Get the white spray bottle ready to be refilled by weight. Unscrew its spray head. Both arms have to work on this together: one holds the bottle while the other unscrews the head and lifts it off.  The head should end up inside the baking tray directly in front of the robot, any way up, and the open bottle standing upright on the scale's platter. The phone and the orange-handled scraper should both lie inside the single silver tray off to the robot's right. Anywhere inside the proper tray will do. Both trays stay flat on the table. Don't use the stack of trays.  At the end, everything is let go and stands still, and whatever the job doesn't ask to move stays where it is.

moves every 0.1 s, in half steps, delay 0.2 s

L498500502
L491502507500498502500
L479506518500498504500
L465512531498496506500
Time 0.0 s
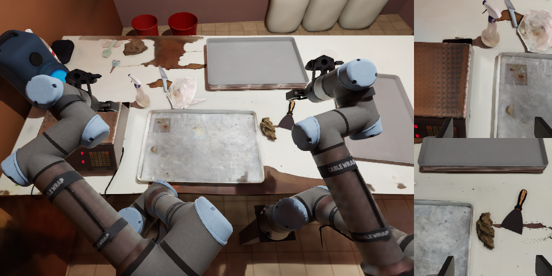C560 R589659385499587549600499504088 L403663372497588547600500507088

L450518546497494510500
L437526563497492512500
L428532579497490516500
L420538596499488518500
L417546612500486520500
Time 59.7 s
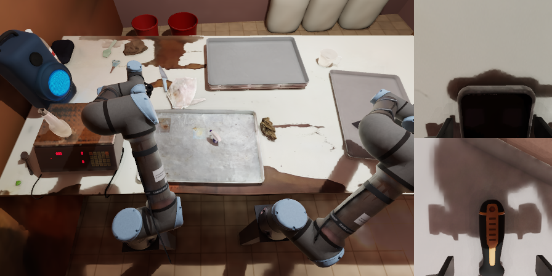C560 R738753394500600500406500467088 L388766458474596496512499401088

hold
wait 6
L500496502
hold
hold
hold
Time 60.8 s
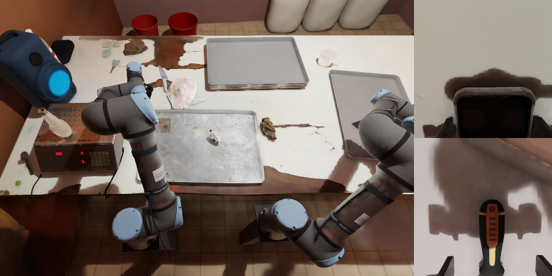C560 R738753394500600500406500467088 L388767457474596496512499401088

L502498500502498500460
L502500500500498500460
L502500500500498500460
hold
L500502500500500500460
L500502500500500500460
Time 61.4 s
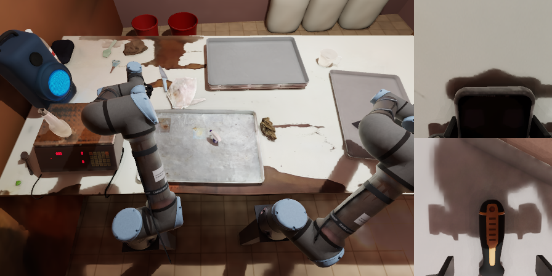C560 R738753394500600500406500467088 L388766457474596496512500401078

L500502500500500500460
hold
L498492502
L498484504
L498474504
L498466506
L498460506
L497460508
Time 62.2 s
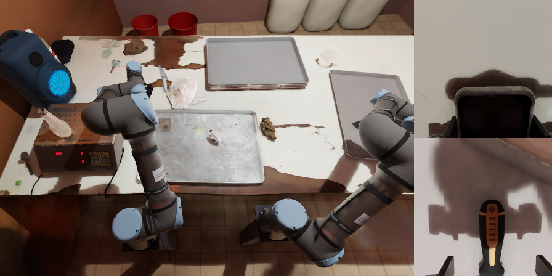C560 R738753394500600500406500467088 L388765458474596496512499401078

L499458508
L499458508
L499458508
L499458508
L500466506
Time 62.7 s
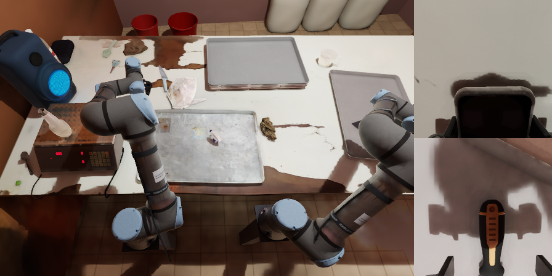C560 R738753394500600500406500467088 L388759459474596496512499401078

L500476504
L500484502
L500490502
L498492500
L498494500
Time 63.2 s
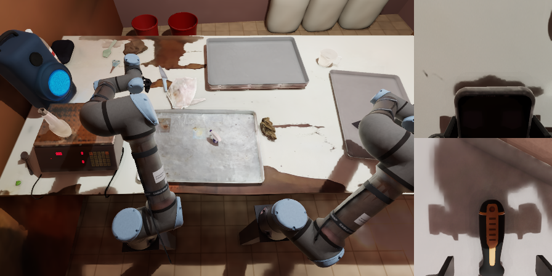C560 R738753394500600500406500467088 L388756459474596496512499401078

L498494500
hold
hold
hold
hold
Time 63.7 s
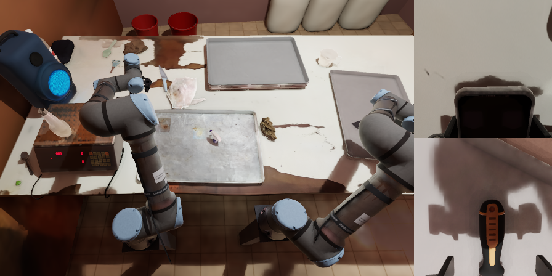C560 R738753394500600500406500467088 L388755459474596496512500401078

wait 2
L504500500500502500490
L514498501500506498490
L528492504498514498490
L548484506498524496490
L570476505496534494490
L590468505494544494490
L608460502493554491490
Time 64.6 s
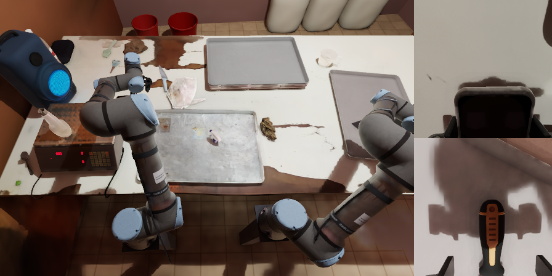C560 R738753394500600500406500467088 L390754460474597497507499400078

L628452500493564491490
L645446497493572491490
L661440493493580489490
L674434487493588489490
L686430480493594489490
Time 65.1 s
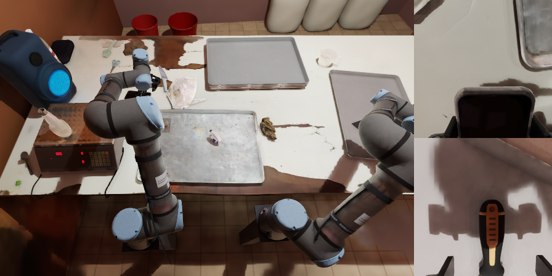C560 R738753394500600500406500467088 L409746461479598502474496403078

L697426471493600489490
L706422462493606489490
L712418452493610489490
L717416443495614490490
L718414431497618490490
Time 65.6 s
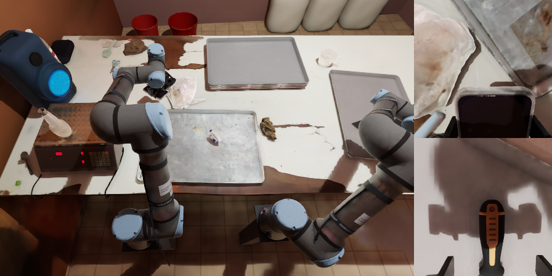C560 R738753394500600500406500467088 L438735458487599507430496429078

L719414421497620490490
L718412409499622490490
L714412400501622492490
L709414390503622492490
L702414381505622492490
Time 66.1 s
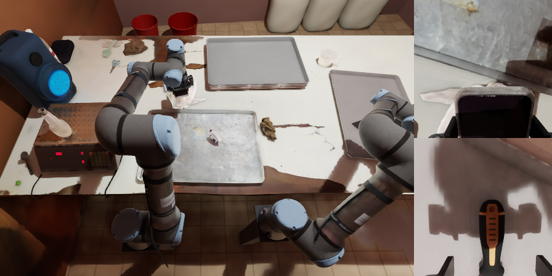C560 R738753394500600500406500467088 L467723448497599510403499477078

L694416375505620490490
L685418370507616490490
L675422367507614490490
L663426364509610491490
L649430365509604493490
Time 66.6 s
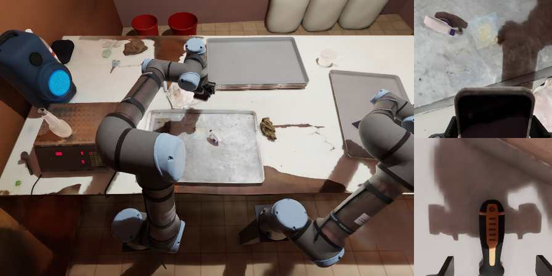C560 R738753394500600500406500467088 L498710431508599511408503539078

L637434366509600493490
L625438369511592493490
L610442376511586493490
L597448383509578493490
L584454394509570493490
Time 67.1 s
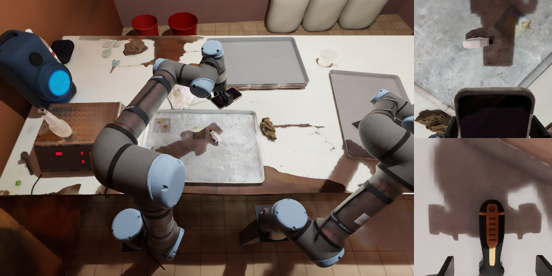C560 R738753394500600500406500467088 L522698409519598508445503584078

L572462405507560492490
L558470420506550494490
L545476435504540494490
L532484452504530496490
L520492469502518498490
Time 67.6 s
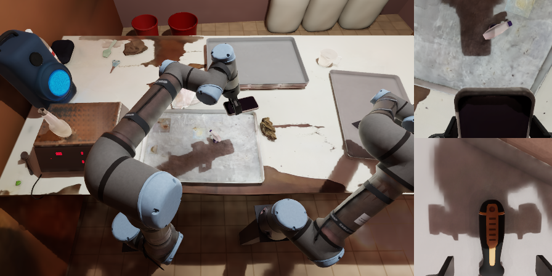C560 R738753394500600500406500467088 L533691395525597506475501597078

L512496481502510500490
L507500490
L502502494
L500502496
L500502498
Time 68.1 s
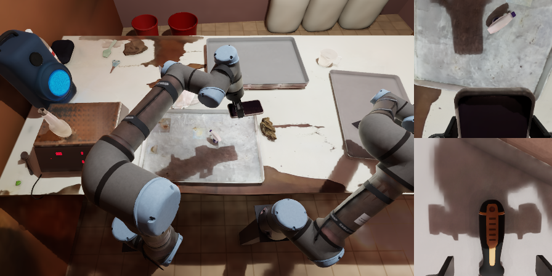C560 R738753394500600500406500467088 L536690392526596505483500598078

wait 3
R489492513500496500500
R452470544502488500500
R393436592504476502500
R314396642508460505500
R334408623506466504500
R268378648508454507500
R319408610506464504500
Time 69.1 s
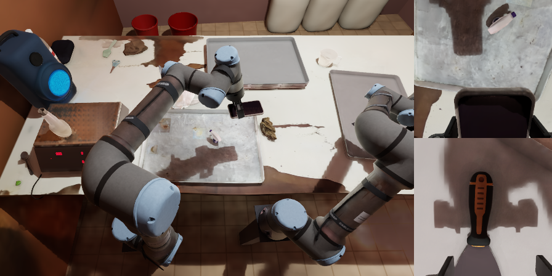C560 R724745405499600502410500457088 L536690391525597505483499599078

R243376628508450507500
R296404594506462504500
R211372606507446509500
R272400574506458506500
R185370574507442509500
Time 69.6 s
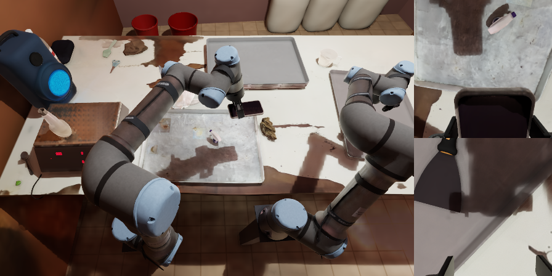C560 R692729424495600505421499438088 L536690391525597505483499599078

R253400549506454506500
R315426532504466504500
R246404516505452508500
R301426509504462506500
R204392487505444510500
